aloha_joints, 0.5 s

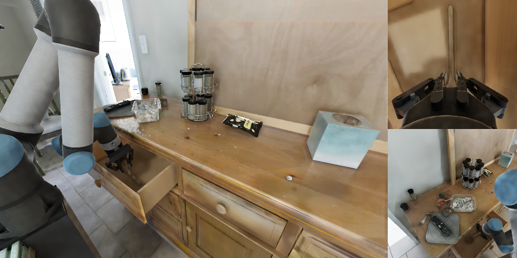R joints -186 -51 158 -207 -87 83, 312 111 -192, 19 3 -98, -98 -2 -19, 28. Camera 132 -546 337, 62 62 -48, 70 -72 -2
[-3.253, -0.888, 2.755, -3.621, -1.523, 1.444, 0.32]

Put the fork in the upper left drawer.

[-3.285, -1.601, 2.815, -2.934, -1.523, 1.408, 0.33]
